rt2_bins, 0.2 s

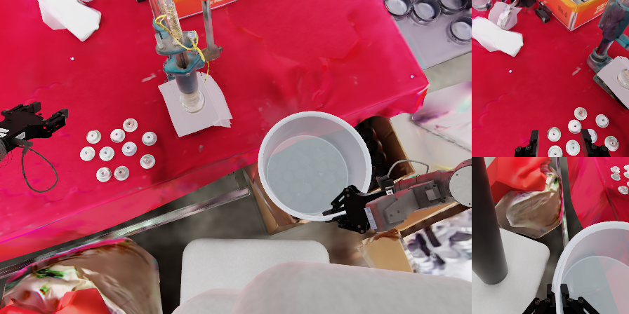R 220 -116 97, -15 76 -63, 93 32 16, 6. L 386 412 203, 69 -22 -69, -25 -97 6, 49. Camera 107 64 879, 28 1 -96, 2 -100 0

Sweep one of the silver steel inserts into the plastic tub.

0 119 129 125 128 129 134 255 128 127 125 129 131 132 79
